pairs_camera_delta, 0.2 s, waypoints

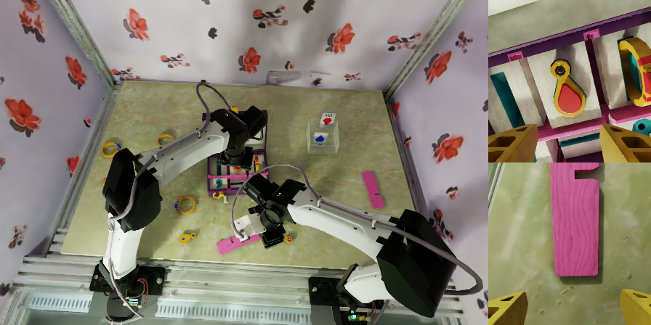R 49 198 733, -22 54 81, -38 -82 43, 62. L -23 2 787, 3 32 95, 98 18 -9, 44. Camera 784, 1 -47 -88

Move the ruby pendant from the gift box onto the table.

R: position x=+0 y=-1 z=+0 rotation rx=+0.0 ry=-0.1 rz=+0.1 grip=-1 | L: position x=+0 y=+1 z=+3 rotation rx=+0.1 ry=-0.1 rz=-0.1 grip=+1
